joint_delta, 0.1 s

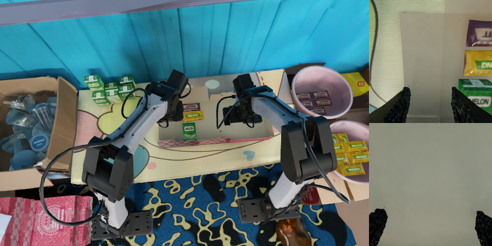R joints 9 107 67 -44 1 10, 340 -213 14, 8 -1 -100, -3 -100 1, 93. L joints -31 114 92 -60 -6 -30, 359 62 78, 16 2 -99, -2 -100 -2, 46. Camera 33 24 872, 35 -2 -94, -10 -99 -2

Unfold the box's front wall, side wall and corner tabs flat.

R500505494511500500501 L487475494424543478501
